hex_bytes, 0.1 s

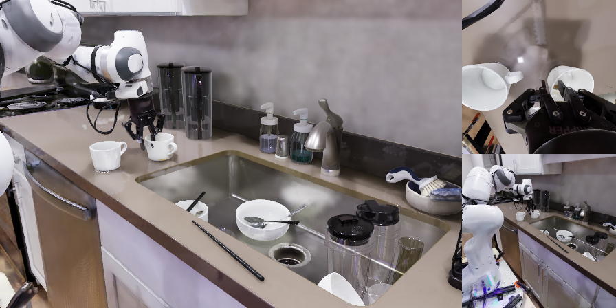R -261 384 1168, 9 99 6, 82 -10 56, 34. Camera 436, 0 34 94, 100 0 0

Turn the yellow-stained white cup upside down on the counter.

8027FB7FD8008008009BA
